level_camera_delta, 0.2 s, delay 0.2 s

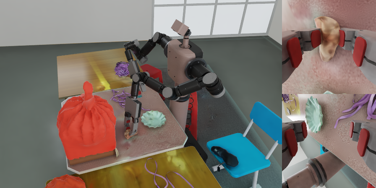R 5 1139 1682, 32 67 -67, -28 74 61, 106. L -82 1243 1316, -12 96 -27, -53 17 83, 31. Camera 1264, 0 56 83, 100 0 0

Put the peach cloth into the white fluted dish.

R497501500500500500500 L500500500497521494494
